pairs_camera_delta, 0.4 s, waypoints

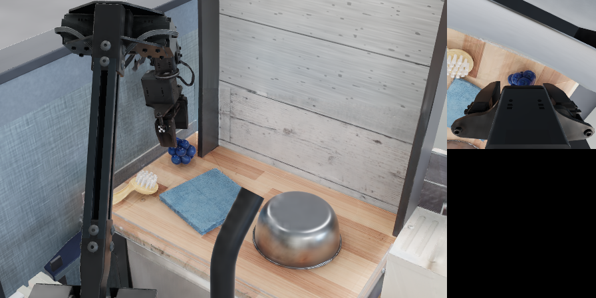R -76 -30 882, 11 85 52, 22 -53 82, 50. Camera 522, 0 -83 -55

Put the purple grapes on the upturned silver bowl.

position x=+7 y=+30 z=+24 rotation rx=+0.6 ry=-0.2 rz=+0.4 grip=+1
